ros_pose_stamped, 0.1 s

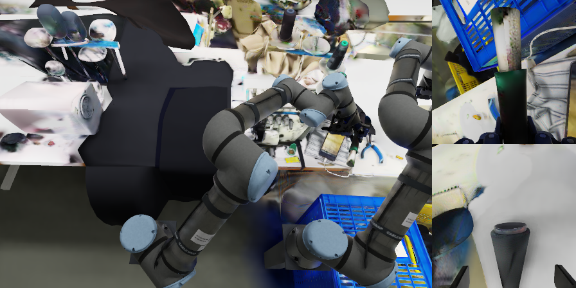R 577 -835 103, -30 -12 -95, 31 93 -22, 87. L 398 -510 140, -27 -54 -79, 40 69 -61, 27. Camera -129 25 1067, 47 3 -88, 3 -100 -2
right_pose: {position: {x: 0.5773, y: -0.8351, z: 0.1034}, orientation: {x: -0.173, y: -0.971, z: 0.087, w: 0.141}}
right_gripper: {position: 0.0871}
left_pose: {position: {x: 0.3985, y: -0.5098, z: 0.1403}, orientation: {x: -0.239, y: -0.917, z: 0.313, w: 0.065}}
left_gripper: {position: 0.0269}

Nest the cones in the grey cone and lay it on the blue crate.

right_pose: {position: {x: 0.5760, y: -0.8360, z: 0.0990}, orientation: {x: -0.173, y: -0.971, z: 0.087, w: 0.140}}
right_gripper: {position: 0.0876}
left_pose: {position: {x: 0.3986, y: -0.5099, z: 0.1403}, orientation: {x: -0.239, y: -0.917, z: 0.314, w: 0.065}}
left_gripper: {position: 0.0002}
